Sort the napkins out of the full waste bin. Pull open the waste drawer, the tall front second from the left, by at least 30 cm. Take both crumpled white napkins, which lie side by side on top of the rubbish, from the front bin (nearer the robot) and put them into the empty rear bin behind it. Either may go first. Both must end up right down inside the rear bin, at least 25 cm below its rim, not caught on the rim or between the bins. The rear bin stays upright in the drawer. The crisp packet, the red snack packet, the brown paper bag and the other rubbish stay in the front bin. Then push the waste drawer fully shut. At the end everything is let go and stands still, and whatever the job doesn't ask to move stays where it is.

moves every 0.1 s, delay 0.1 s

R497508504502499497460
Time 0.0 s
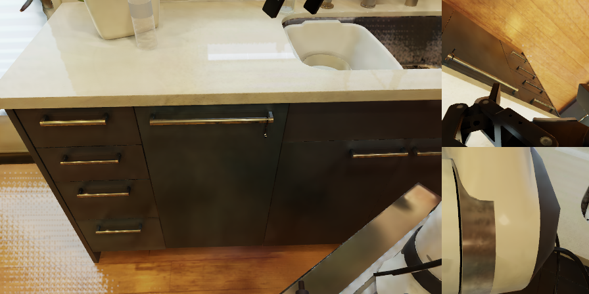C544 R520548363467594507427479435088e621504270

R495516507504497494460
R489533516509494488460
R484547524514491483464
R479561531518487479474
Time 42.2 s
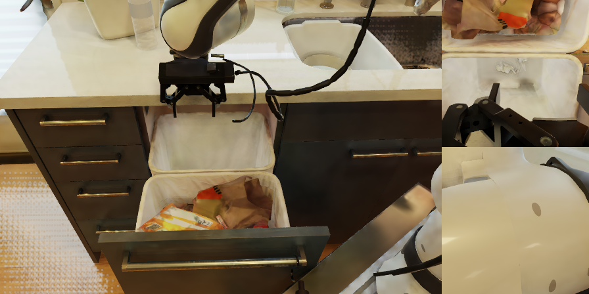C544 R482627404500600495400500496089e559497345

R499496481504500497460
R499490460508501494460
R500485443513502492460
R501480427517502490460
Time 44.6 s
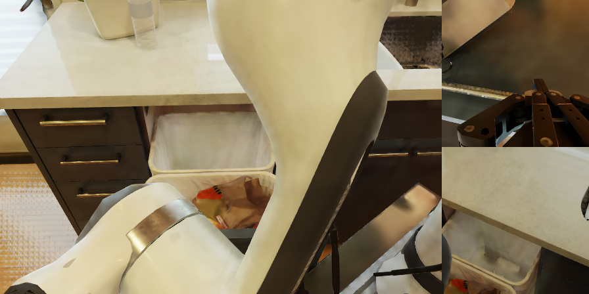C544 R487639307527586544404527507001e544496316

R485514518498501505500
R486509516498500505500
R488507514498499505500
R489507514498498504500
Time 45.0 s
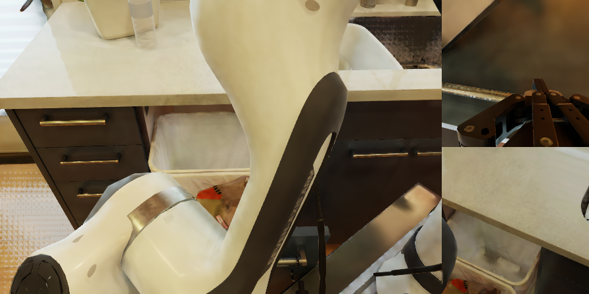C544 R486643313528586543404527509001e541498319

R491506517498498503500
R492506522499498503500
R492505528499498503500
R493504539500498503500
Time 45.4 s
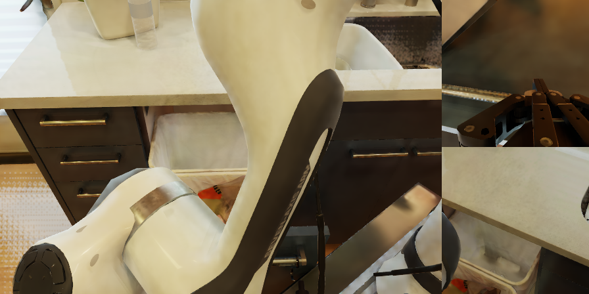C544 R485644314527587541404526509001e541498320

R493503549500498503500
R494502562501498503500
R494501573502498502500
R495499585502497502500
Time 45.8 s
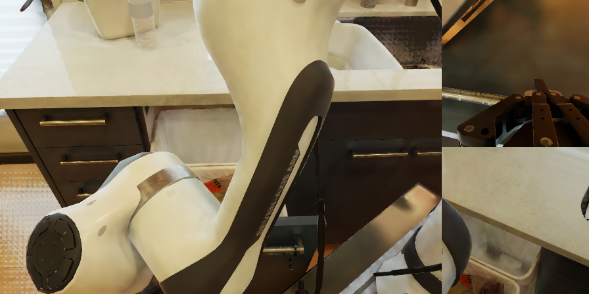C544 R484645321527588539404526509001e542498323

R495497593502497502500
R495496597502498503500
R495495599503498503500
R494494598503498503500
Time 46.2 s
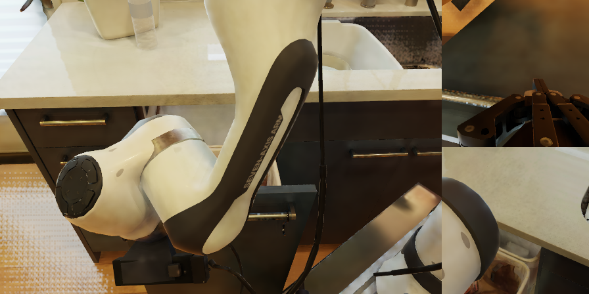C544 R483646342527588539404526509001e543499328

R494494595503497502500
R494494592503497502500
R492496590502497502500
R490499588502497502500
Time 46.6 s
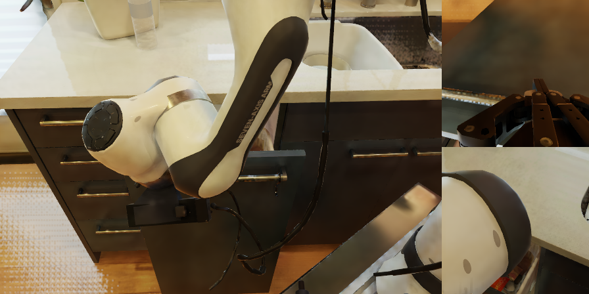C544 R484645366527587540404526509001e545499334

R489501588501497502500
R488502586501497503500
R488502584502497503500e492518525
R488503574502497503500e492517521
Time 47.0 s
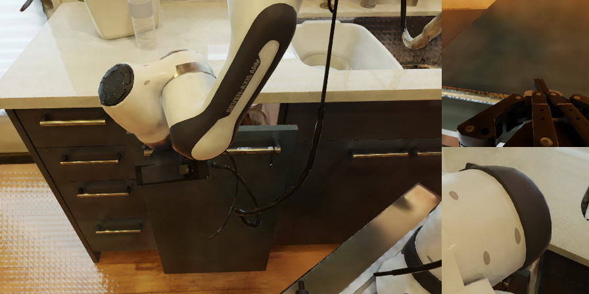C544 R483644388527588539404526509001e546502341

R488503564502497502500
R488503552502496502500
R488504543502496502500
R488506533501496502500
